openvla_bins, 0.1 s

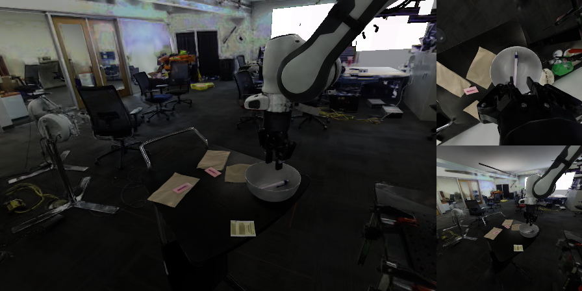R 168 52 688, 5 90 43, 46 36 -81, 42. Camera 460, -5 -90 -43

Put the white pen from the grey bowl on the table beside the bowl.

127 136 132 128 128 128 122
